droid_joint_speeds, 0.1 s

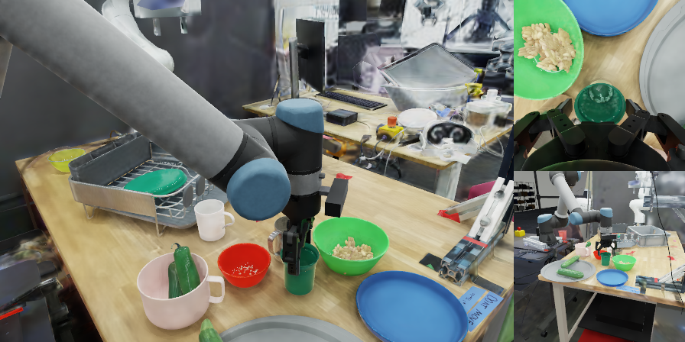R joints -208 -61 106 -136 -90 31, 575 -158 75, 0 1 -100, -86 -50 0, 85. Camera 180 -547 521, 55 72 -42, 77 -63 -5

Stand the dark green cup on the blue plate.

[0.00, 0.00, 0.00, 0.00, 0.00, 0.00, 0.00]
